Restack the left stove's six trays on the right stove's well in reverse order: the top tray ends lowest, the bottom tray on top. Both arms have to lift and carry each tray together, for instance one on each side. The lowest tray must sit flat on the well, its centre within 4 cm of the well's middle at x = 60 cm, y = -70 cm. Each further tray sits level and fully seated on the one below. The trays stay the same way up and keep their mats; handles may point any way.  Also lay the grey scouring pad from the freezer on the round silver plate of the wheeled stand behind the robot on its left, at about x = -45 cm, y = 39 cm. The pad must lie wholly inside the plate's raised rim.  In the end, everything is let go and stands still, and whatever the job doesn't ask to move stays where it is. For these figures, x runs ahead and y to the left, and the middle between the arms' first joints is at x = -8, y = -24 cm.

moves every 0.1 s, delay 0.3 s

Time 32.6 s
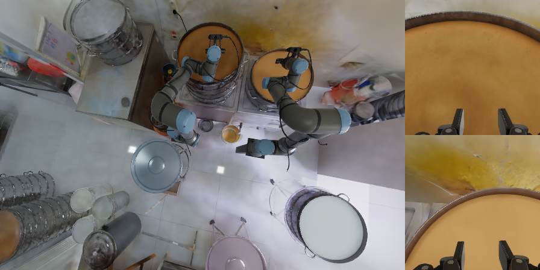C580 R624746434506571570600500491041 L496722444506570571600500491041

R437480494500507500500 L444499525500506500500
R437480494500506500500 L444500525500506500500
R436479497501506500500 L444500523500506500500
R437478499501505500500 L444500522500506500500
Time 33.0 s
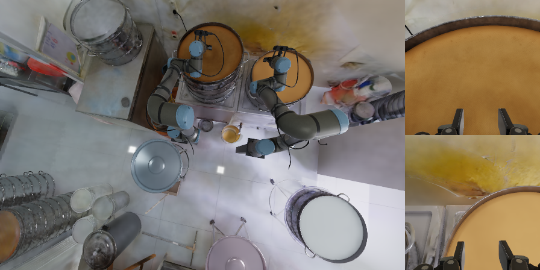C580 R601739432513571569598500482041 L476722453512571570598500482041

R438478502501504501500 L443500519500504500500
R438478503500503501500 L442499517500503500500
R441479506 L443501513
R443482508 L445500512
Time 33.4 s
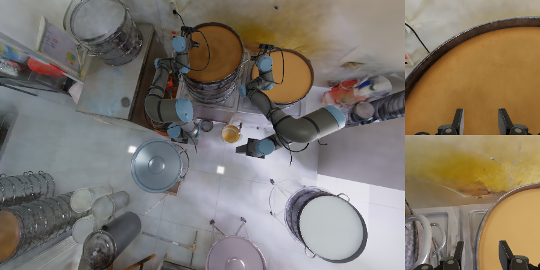C580 R578732430518571568597499475041 L455722461518571569597500475041

R454485508 L454501509
R461488506 L462501508
R476492503 L477501505
R484495502 L485500504
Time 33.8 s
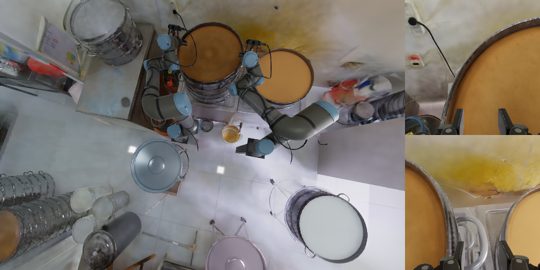C580 R557725433519571568596500473041 L434722466519571568596500473041

R494497500 L495500502
R496498500 L497501501
hold
hold
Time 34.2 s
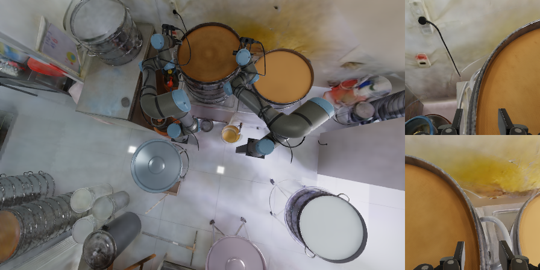C580 R549723434519571568596500473041 L426722467519571568596500473041

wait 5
R500506500 L500506500
R500512500 L500513500
R500521499 L500521500
R500526499 L500524501
R500524500 L500521500
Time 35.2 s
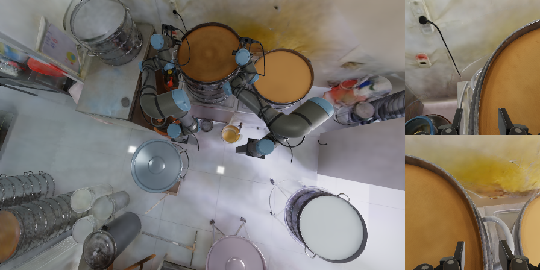C580 R548723434519571568596500473041 L425723468519571568596500473041

R500519500 L500516500
R500512500500500499486 L500509500500500500486
R500508499500500499486 L500506500500500500486
R500504500500500500461 L500502500500500500460
